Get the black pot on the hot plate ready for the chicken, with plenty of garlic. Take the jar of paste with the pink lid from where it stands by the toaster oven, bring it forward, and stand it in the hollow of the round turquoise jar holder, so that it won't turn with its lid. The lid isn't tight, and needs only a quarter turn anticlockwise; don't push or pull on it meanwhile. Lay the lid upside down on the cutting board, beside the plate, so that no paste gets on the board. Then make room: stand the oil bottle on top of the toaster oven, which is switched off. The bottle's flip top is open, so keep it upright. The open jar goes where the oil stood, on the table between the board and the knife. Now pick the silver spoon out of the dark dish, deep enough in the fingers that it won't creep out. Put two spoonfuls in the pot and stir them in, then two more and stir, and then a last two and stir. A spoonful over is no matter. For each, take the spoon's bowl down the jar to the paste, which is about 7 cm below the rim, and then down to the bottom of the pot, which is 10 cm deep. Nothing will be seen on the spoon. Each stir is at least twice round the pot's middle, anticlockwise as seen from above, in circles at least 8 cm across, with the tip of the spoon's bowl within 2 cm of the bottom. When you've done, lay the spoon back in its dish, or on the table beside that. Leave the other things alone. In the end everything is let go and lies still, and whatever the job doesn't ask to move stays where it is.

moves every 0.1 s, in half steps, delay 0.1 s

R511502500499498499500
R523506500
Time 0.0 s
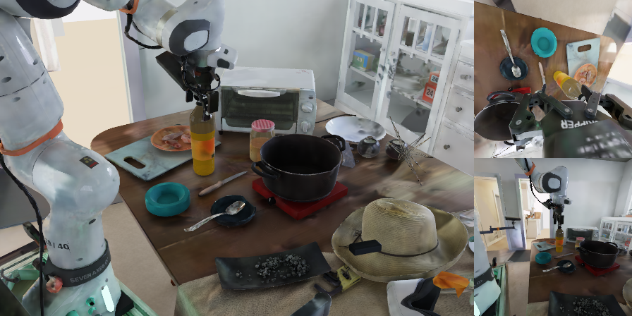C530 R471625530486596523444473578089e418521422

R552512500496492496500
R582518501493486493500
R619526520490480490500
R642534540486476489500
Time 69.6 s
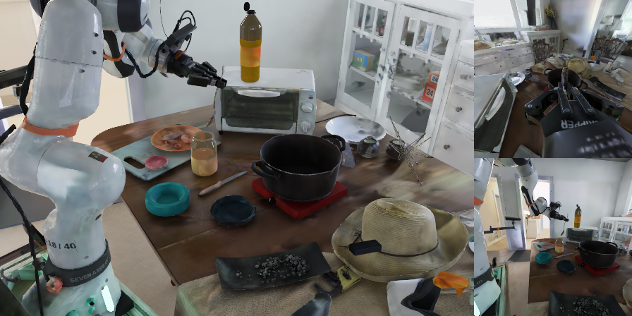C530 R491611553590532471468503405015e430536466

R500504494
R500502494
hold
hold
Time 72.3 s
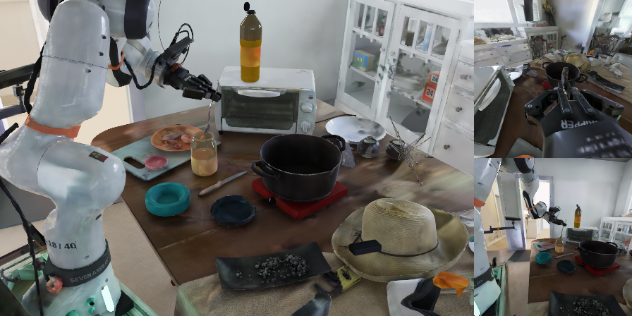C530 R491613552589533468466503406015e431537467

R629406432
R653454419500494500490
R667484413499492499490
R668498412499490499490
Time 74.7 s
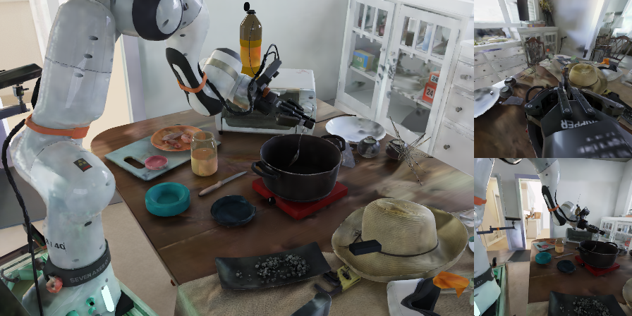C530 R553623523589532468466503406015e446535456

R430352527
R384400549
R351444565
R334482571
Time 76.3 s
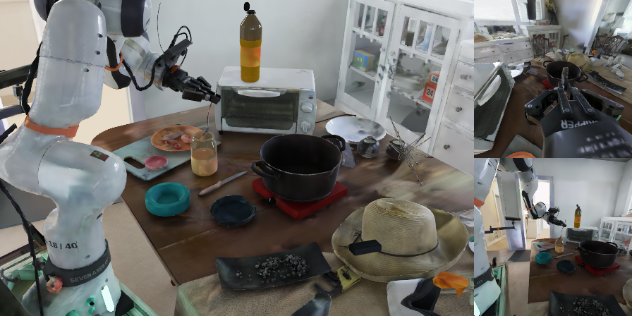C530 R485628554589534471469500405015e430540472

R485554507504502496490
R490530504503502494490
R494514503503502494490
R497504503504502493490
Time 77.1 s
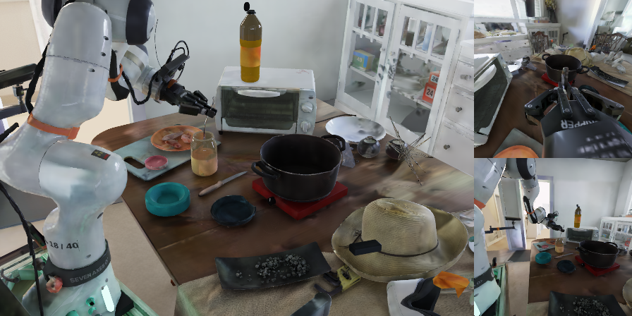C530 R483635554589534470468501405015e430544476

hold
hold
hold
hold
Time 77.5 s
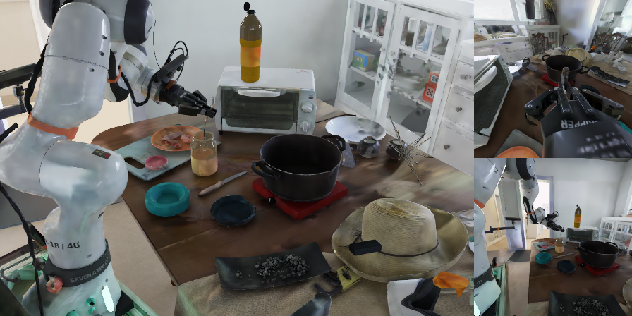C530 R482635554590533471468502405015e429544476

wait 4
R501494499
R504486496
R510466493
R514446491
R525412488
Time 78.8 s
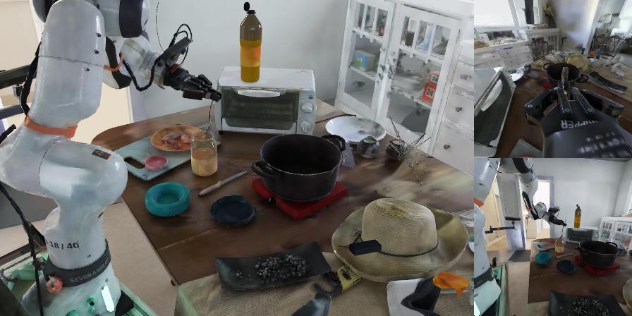C530 R491613553590531469466504406015e429537468

R626406427497496503490
R648452415497494506490
R661484411496492504490
R664502408496490504490
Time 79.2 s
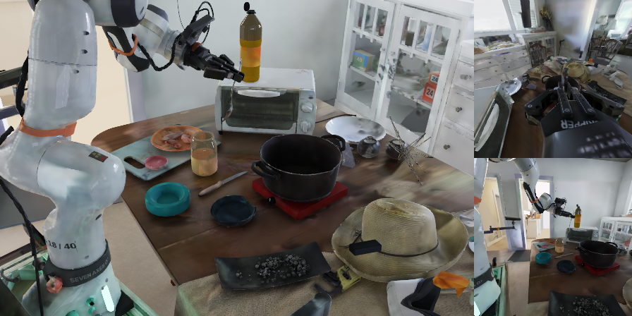C530 R510603544589532467463504407015e431532460

R659506409497488503490
R652506411497488503490
R648504412499488504490
R634530421499490504490
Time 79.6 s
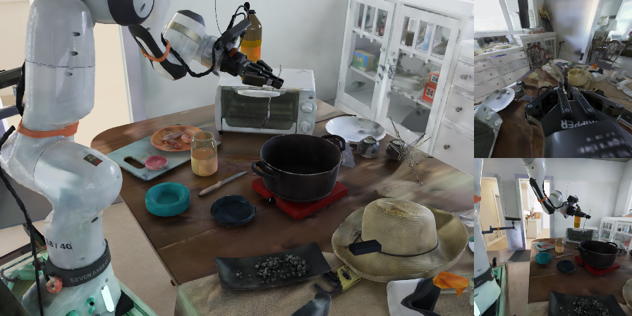C530 R539604530589531467464504407015e437531454

R620558430497490506490
R574606452497490506490
R535644478499490504490
R506656497501492504490
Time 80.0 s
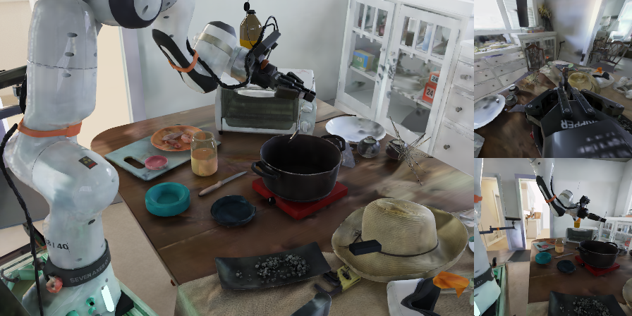C530 R552616521589531467465503406015e442533455

R495650509501492504490
R495614509501492504490
R496582510503492503490
R496548510503494503490
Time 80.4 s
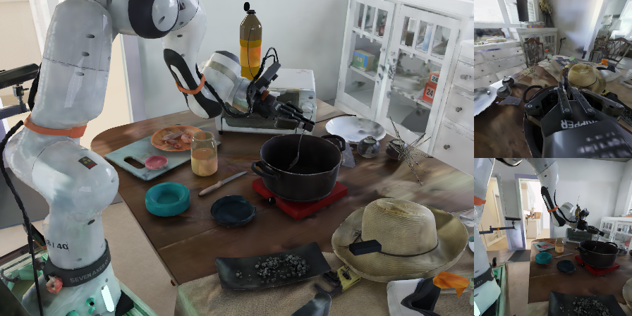C530 R552633521589531468465501406015e447537460

R497528511504494504490
R490514504504494504490
R484508499503494503490
R475508476503494503490
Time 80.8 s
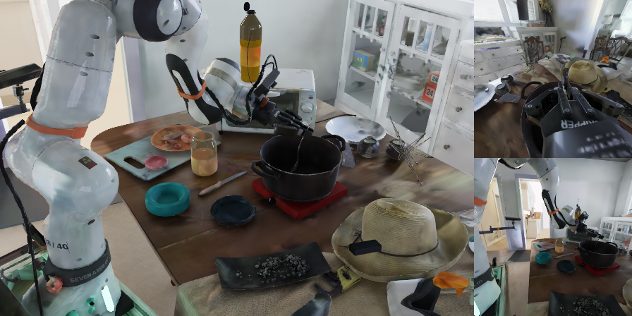C530 R552635521589531468465502406015e448538461

R467508454503494503490
R483506423503494503490
R504498401503494503490
R539496402504494504490
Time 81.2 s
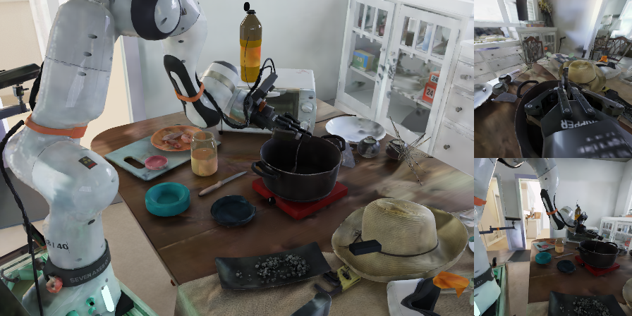C530 R551637515590530467465502406015e447537459

R563498411504494507490
R581500445504494507490
R589504477504494507490
R585504524504492507490
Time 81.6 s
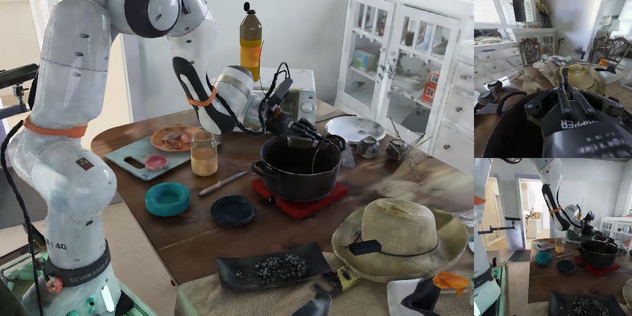C530 R564635504590530467465503406015e450537456

R585510562502492507490
R567516595500492506490
R550522615499494507490
R514528621500496508490
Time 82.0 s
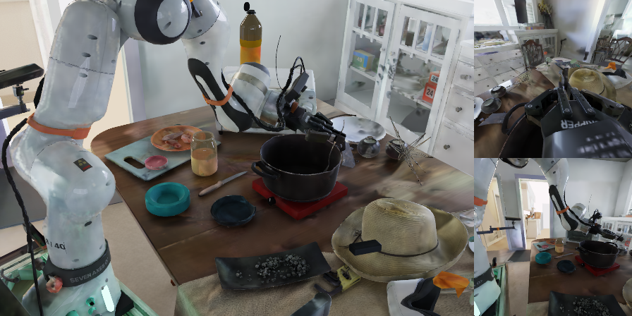C530 R573633512591529469467504406015e454540459

R483526622500498508490
R445520603499498507490
R420514581497500506490
R400510543497500506490e461488518
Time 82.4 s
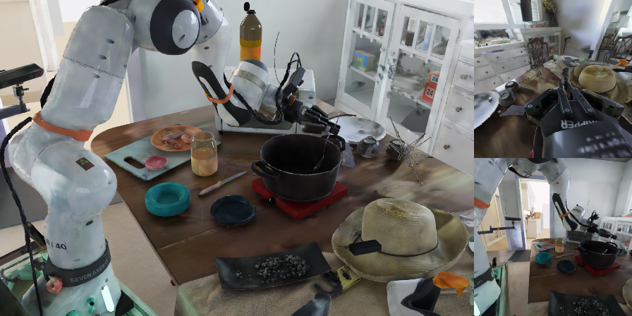C530 R568635529591531471469505405015e455546466

R391506512497502506490e452472501
R393504467497502506490
R397500428
R419496391
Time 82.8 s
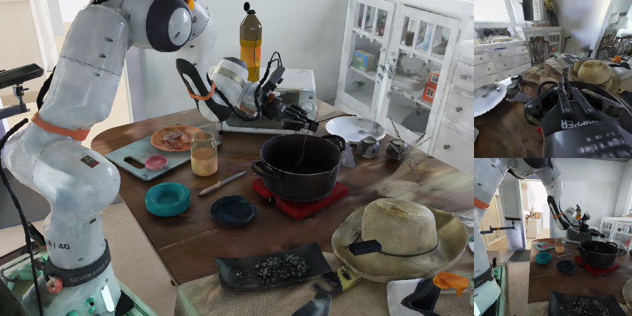C530 R554637531590531470468503405015e449543466

R437492367
R470490358
R496490360
R532494381503494506490
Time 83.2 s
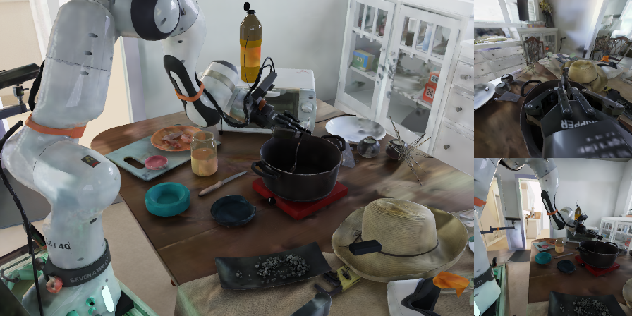C530 R551636516590529467465502406015e447538461

R556500401504494507490
R577504438504494507490
R587506470504494507490
R587508517504492507490
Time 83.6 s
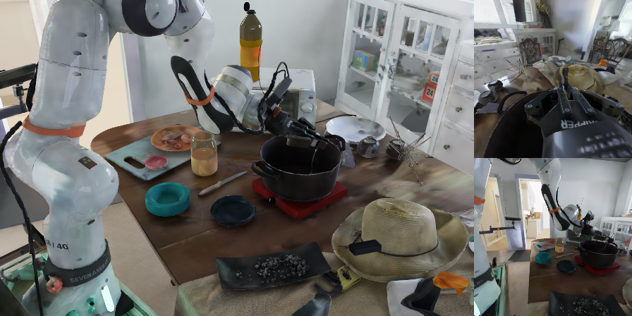C530 R562635504590530467465502406015e448536456

R589510555503492506490
R571516591502492507490
R556522612500494506490
R521526620500496508490
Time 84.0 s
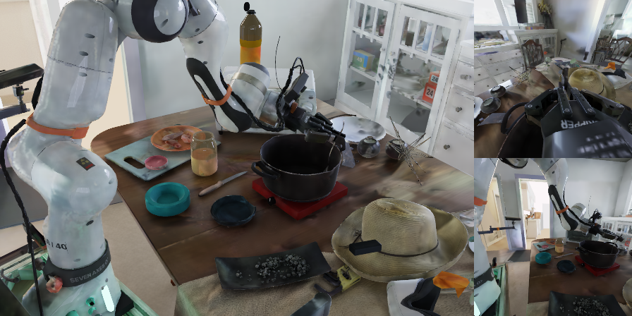C530 R574633514591530470467504406015e453541460

R488526622500498508490
R451522606499498507490
R424516588497500506490
R403512549497500506490
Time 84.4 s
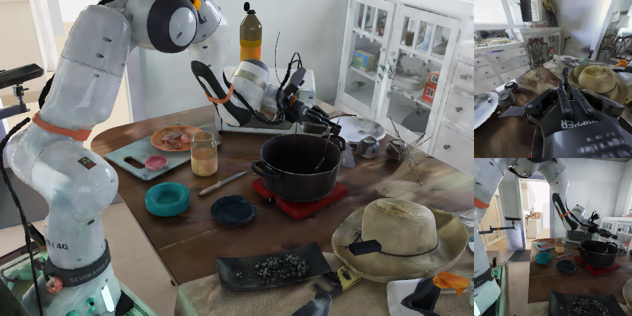C530 R569635529591531471468505405015e454545466

R393508519497502506490
R395506474497502506490
R394504437499502507490
R410498400
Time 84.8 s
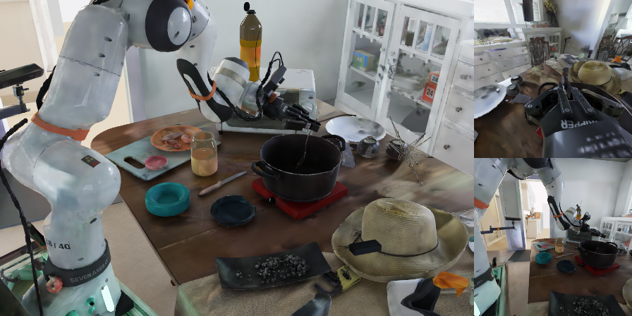C530 R556637533591530470468503405015e450544467

R427492374
R458490362
R487490357
R526492375503496503490
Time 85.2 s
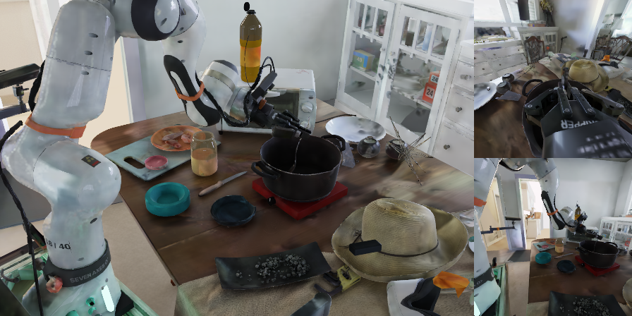C530 R551636515590530467465502406015e446538460

R552500394503494506490
R574504432504494507490
R587506464504494507490
R581506503504492507490
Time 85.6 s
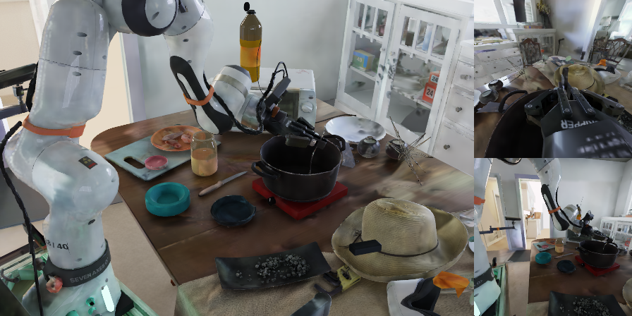C530 R561635504590530467465502406015e448536456

R577510532503492506490
R557516544502492507490
R543520544499494507490
R528522532500494508490
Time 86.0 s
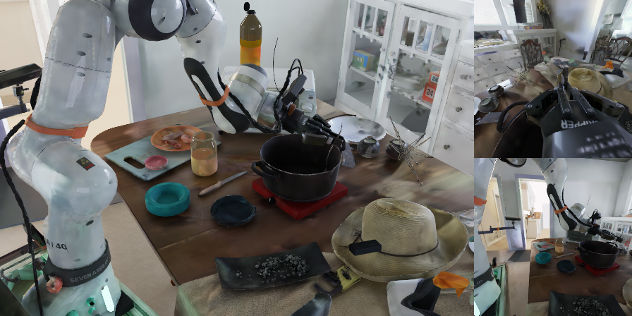C530 R571634507590529468466504406015e451538457

R517520519500494508490
R507518510500496508490
R503516506500496508490
R503514503500496508490
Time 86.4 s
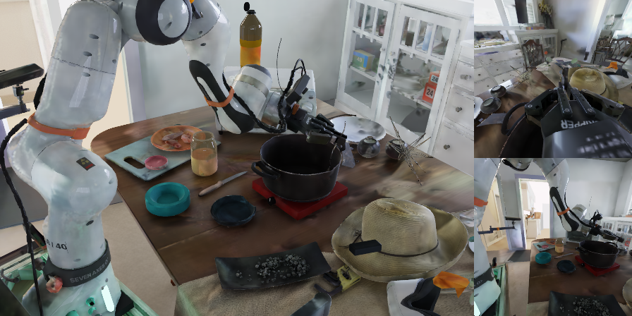C530 R572635509590529469466504406015e453540459

R501514501500496508490
R501512501500496508490
R500510500500498506490
R497506500
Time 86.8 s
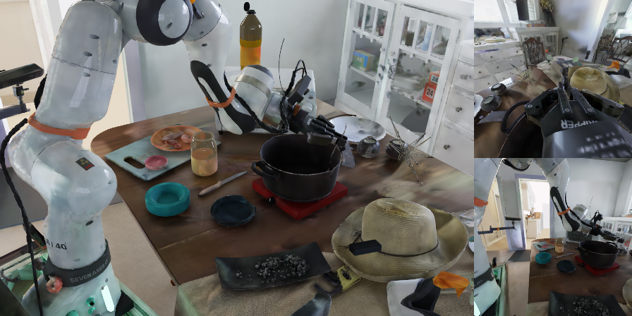C530 R573636509590532470468503405015e454540459

R496502501
R494500503
R496500501
hold
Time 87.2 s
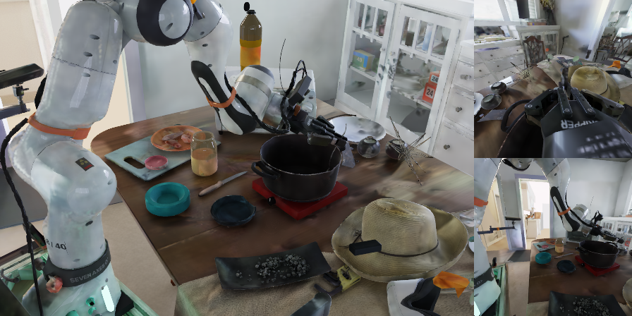C530 R573636510590532471468503405015e454540459

hold
R500498497
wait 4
R499484499
R499472499
R499438499
R497408497
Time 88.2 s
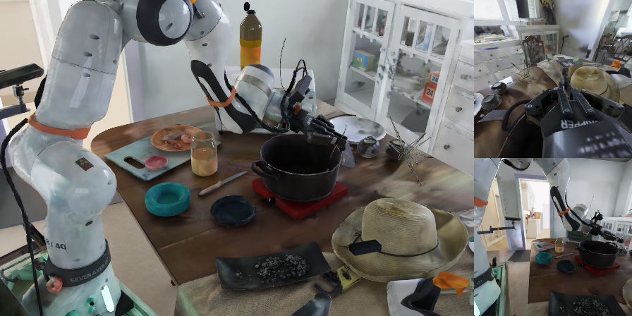C530 R573634510590533470468502405015e453539457

R493366496
R487336496
R445344517
R405366536
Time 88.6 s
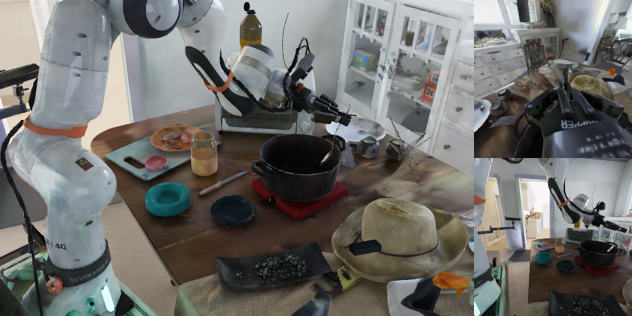C530 R573614512590533471468503405015e447534453

R360420557
R329464566
R315494569
R317504566
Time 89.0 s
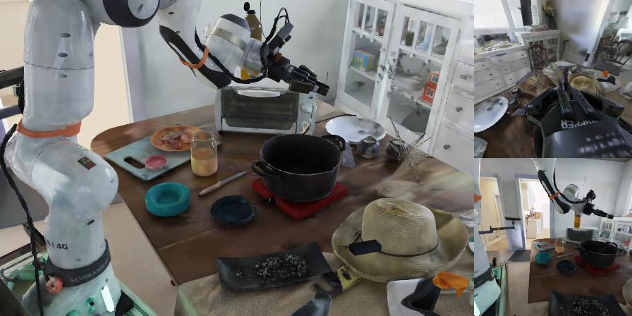C530 R549604526590534472469502405015e438529450

R324502564
R331498563
R333496564501504496490
R336494567503504494490
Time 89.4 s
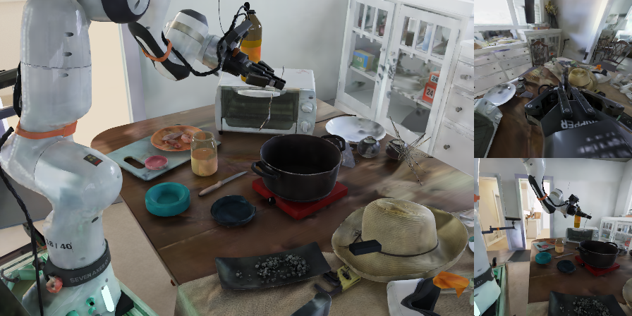C530 R525605537590534472470501405015e432529453

R340496574503504494490
R343502579503506494490
R360542573503506494490
R375578569503508494490
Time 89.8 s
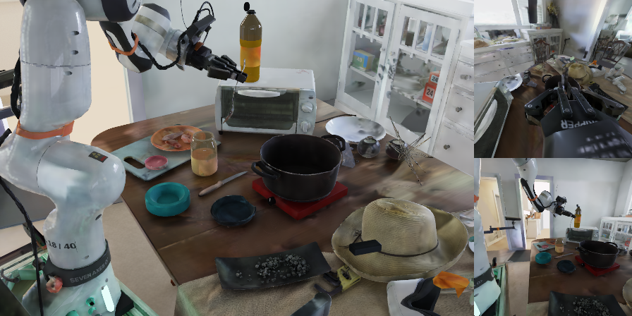C530 R497605549590535473471501404015e428532459

R410614550503508494490
R437636537503508494490
R461630523504508493490
R473616516504508493490
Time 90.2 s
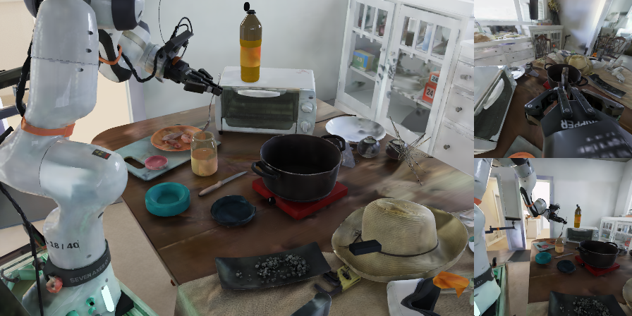C530 R486625554589536473471500404015e427538469

R478582509503508491490
R482556505504506490490
R484528502504504490490
R489512500504504490490
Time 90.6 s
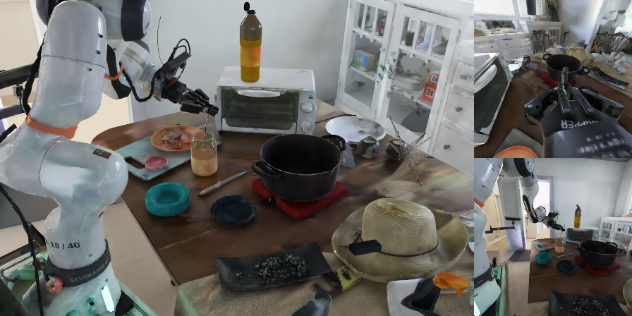C530 R483636554589536471469499405015e428543475

R496492499504504490490
R500480497504504490490
R506458494504504490490
R511440491504502490490
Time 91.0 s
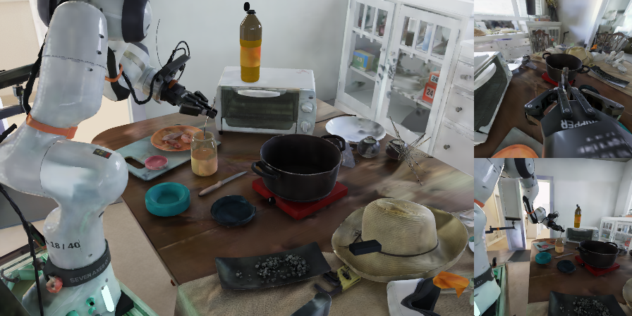C530 R483635554589535471469500405015e428543475

R521406487503502491490
R529378484501502493490
R550354474501502493490
R566342463
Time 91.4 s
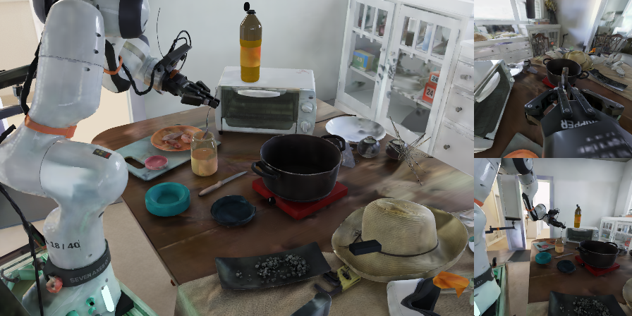C530 R487622554589534471468502405015e428539470

R601368444
R630400425
R652446414
R665478409501494496490
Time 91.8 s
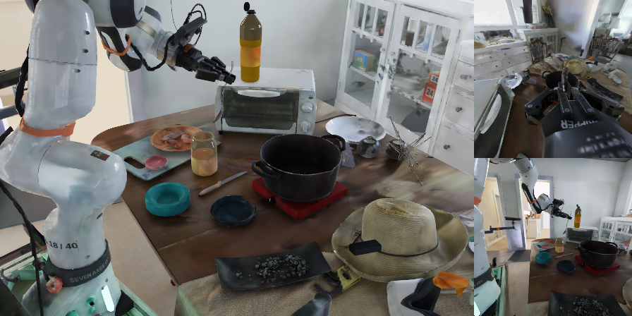C530 R503604547588534468465502406015e429533461

R667496408500492494490
R664500408499492496490
R659500409499492496490
R657496412499492496490
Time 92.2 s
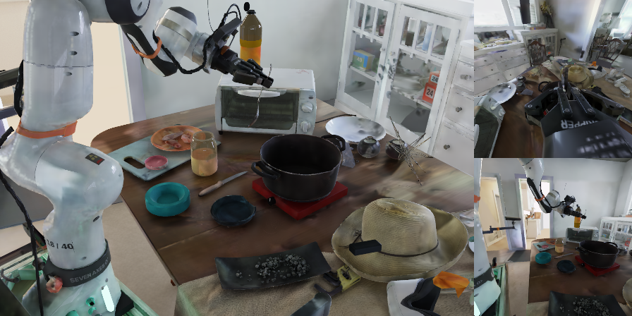C530 R530605534588534468465502406015e434530454

R639528422500494494490
R622560431501494496490
R574608458500494497490
R538646481501494496490
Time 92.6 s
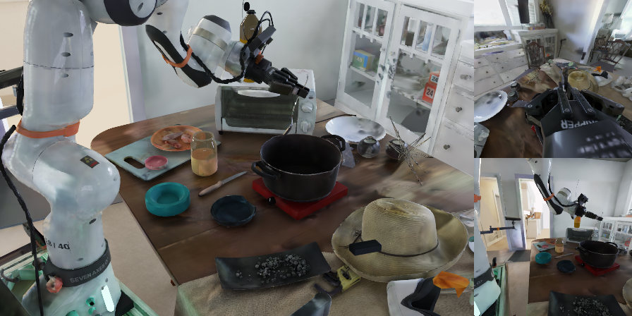C530 R551613522588535468466501406015e440531453

R511652500501494496490
R502644510503496494490
R502608510503496494490
R503576511504496493490
